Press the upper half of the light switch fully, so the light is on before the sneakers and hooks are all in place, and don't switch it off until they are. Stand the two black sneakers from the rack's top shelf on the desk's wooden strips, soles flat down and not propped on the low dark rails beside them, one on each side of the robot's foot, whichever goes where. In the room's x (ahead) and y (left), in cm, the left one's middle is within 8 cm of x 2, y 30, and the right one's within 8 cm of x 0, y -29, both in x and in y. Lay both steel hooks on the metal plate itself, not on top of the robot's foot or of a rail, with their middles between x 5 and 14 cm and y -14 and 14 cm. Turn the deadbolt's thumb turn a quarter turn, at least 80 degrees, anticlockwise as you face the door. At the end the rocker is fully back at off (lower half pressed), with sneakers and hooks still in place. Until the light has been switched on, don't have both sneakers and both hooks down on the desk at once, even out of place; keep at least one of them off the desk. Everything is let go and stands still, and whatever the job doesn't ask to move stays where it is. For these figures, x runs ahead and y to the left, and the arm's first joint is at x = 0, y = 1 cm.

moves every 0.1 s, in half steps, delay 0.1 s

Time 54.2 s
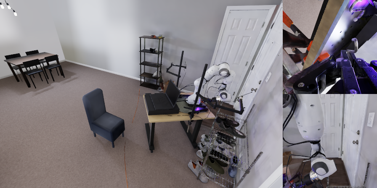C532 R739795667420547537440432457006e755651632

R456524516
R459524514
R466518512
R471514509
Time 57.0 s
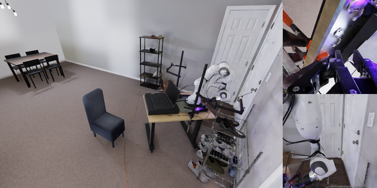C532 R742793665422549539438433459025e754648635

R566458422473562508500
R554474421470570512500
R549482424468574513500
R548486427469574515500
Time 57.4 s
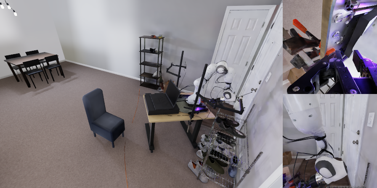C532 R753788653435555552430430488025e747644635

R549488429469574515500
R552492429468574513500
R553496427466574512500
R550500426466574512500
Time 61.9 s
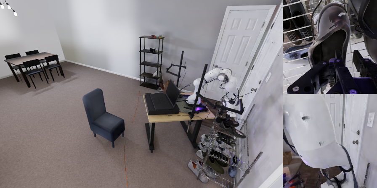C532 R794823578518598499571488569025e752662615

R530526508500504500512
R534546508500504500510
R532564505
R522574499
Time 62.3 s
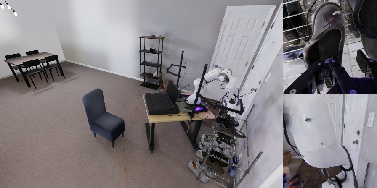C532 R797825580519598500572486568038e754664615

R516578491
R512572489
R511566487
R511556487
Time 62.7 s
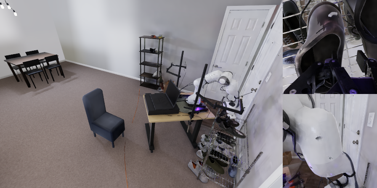C532 R799832580518598501573486567038e756670612

R511550487
R509540488
R508534489496498500500
R503526489494498501500
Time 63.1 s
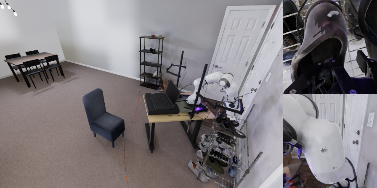C532 R800838580518598501573486566038e757675609

R501520490494498501500
R501516490494496501500
R501516493496496500500
R501514493496496500500
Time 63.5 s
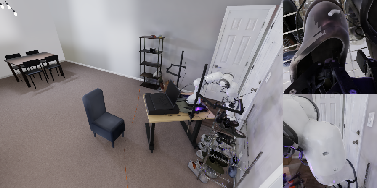C532 R800839580518598500574486566038e758677609

R500514496
R500512496
R501506497
R501502497
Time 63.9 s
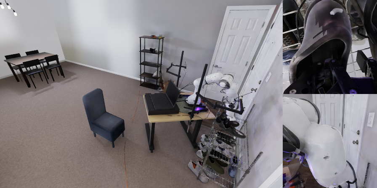C532 R800840579518598499573488567038e758678608

hold
hold
hold
hold
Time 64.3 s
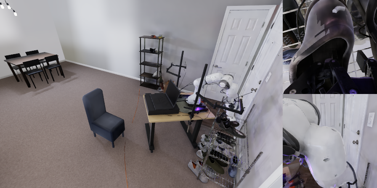C532 R800841579518598498573488568038e758679608

hold
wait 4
R498496501500500500461
R498496501500500500461
R497496502500500500464
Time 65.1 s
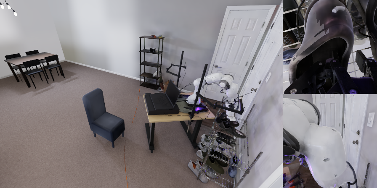C532 R800841579518598498572488568026e758679608

R497496502500500500473
R497494502500500500483
R497494502500500500491
R496484500500500500492
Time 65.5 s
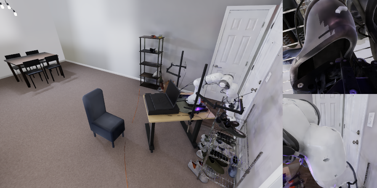C532 R801841579518598499572488568007e758679608

R497472502500500500492
R497448499500500500492
R498424497
R498412497
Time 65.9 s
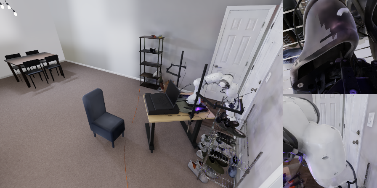C532 R800839578518598498572488568007e757677608

R499410498
R498422501
R498438505
R499458507
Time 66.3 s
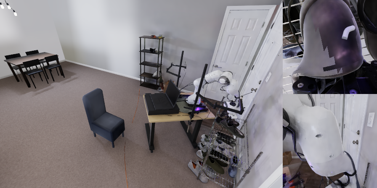C532 R800829577519598498571487569007e756669613

R499472507
R498482505
R501486502
R503486501
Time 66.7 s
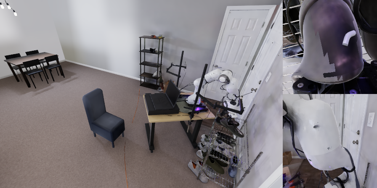C532 R800826578519598498571488569007e756665615

R504484500
R506484499
R504488500
R503492501
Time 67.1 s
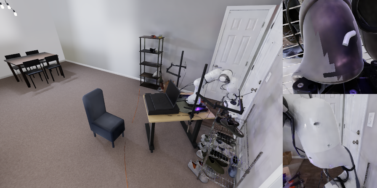C532 R800825578518598498572488568007e756665616

hold
R496502500
R497504499
R499504498
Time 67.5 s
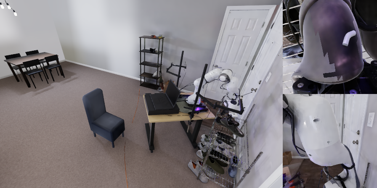C532 R800824578518598499573488568007e756664617

hold
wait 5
R511454512503492498493
R523406524507482496493
R532358541510472497493
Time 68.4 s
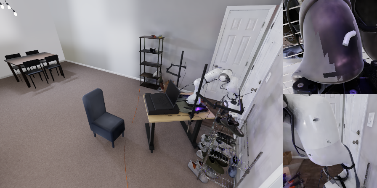C532 R801823579519598500571486569007e756662619

R535324558510464497493
R535314583508456498493
R535316602508450498493
R534330621506440499493
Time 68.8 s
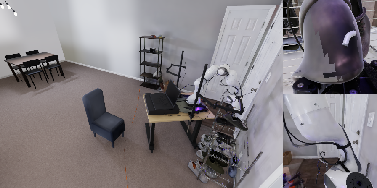C532 R810798587520597511553480583007e749647633

R532344631504434500493
R536358641502426499493
R542370648499420498493
R545378654499414498493
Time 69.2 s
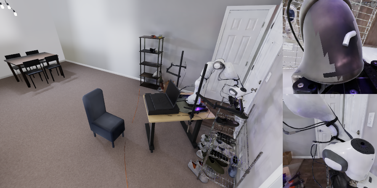C532 R817777607514597520521477595007e740636649

R547386653498410497493
R539396650498410497493
R537402647500410496493
R528412643502408495493
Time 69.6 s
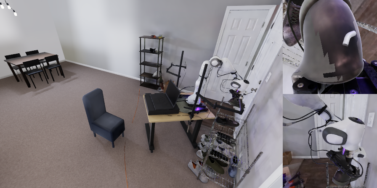C532 R822763629504597524483477596007e734632659

R522420641503408494493
R509434642503408494493
R501444644504408495493
R484458647506408494493
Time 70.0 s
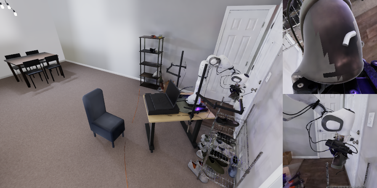C532 R822752655492597525438476575007e728630667

R475466647508408493493
R459480647509408495493
R444492646509408495493
R425506648510408494493
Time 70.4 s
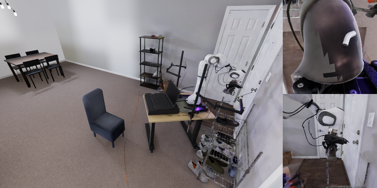C532 R817750678481596522412473539007e724629672

R411516649511408496493
R401526650513408495493
R394530654516410496493
R390534656518410495493
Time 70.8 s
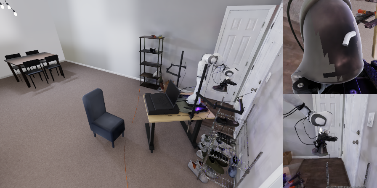C532 R804753697472595516404472500007e721629676

R393536657518412495493
R392540650519412494493
R390542647520412495493
R381546627520412498493
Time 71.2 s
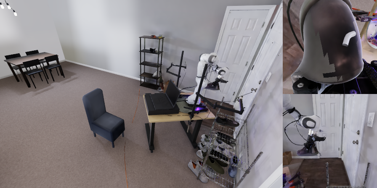C532 R783761721465594505417472451007e716629679

R374550610518414499493
R366554584517418502493
R363558566516422505493
R361556542516428505493
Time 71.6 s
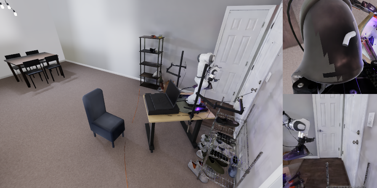C532 R762768733465593493446473420007e713629681

R362556527515434506493
R362554516514436504493
R363550509512438505493
R376554508511444503493
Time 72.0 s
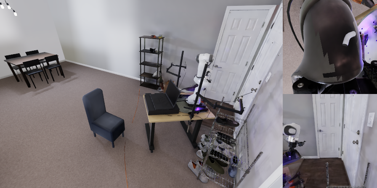C532 R740777734466592483475474407007e710630682

R390558509511448503493
R430558514511464503493
R463558521510478506493
R489556525509490508493
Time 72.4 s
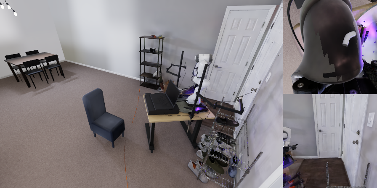C532 R728784732471593477494474404007e709630684

R500556528509496508493
R501552530508500509493
R498548529507502508493
R494540531505502509493
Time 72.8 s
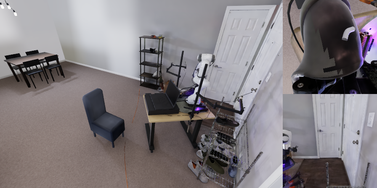C532 R729790731472593478498476403007e719631687

R491532533505502509493
R486522533505502509493
R485516534506502506493
R483512535506502506493
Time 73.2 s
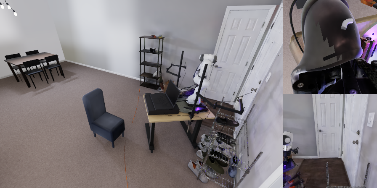C532 R730794731471593477498476403007e727632689

R485510534505502504493
R486510533505502504493
R486508533506502503493
R487508530505502504493
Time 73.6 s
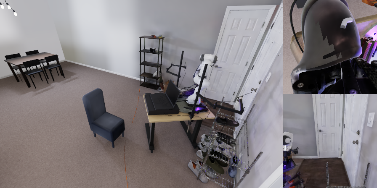C532 R730794732470593478498476403007e729633690

R488506523
R493502516
R498500505
R498500505
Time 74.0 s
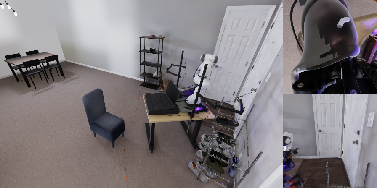C532 R729795734468593479498477403007e731634691

R498500505
R498500505
R498500505
R498500505
R498500505
R498500505
R498500505
R498500505
R498498505502500499521
R500498504502500499521
R500498504502500499520
